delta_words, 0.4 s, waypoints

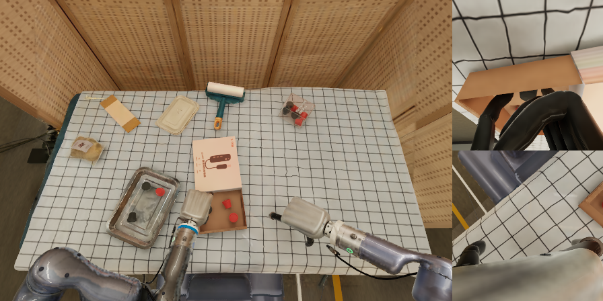R 193 647 9, -13 93 -34, -77 12 63, 106, tips -3 66 143, -4 161 140, -23 81 103, -33 82 79, -50 83 72. L -62 725 72, 46 88 -6, 13 0 99, 36, tips 17 91 120, 37 121 141, 35 78 87, 45 82 70, 57 85 57. Camera 748, 0 93 37, 100 0 0

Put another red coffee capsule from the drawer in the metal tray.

R right 0 tipaway 0 open 1i500500500l500500500 L right 2 up 22 near 1 cw 2 tipright 2 open 7t500500500i500499500
